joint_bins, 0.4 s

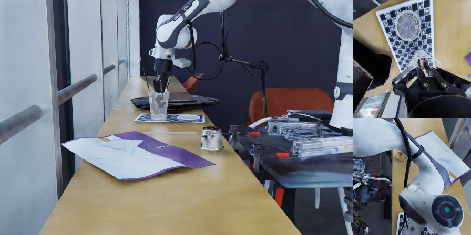R joints -30 50 -9 -80 11 137 -23, 611 -450 102, 11 -5 -99, 33 94 -1, 19. Camera 625 1153 323, -5 -98 -19, -100 5 0

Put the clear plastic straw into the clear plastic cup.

128 128 128 128 128 128 129 100
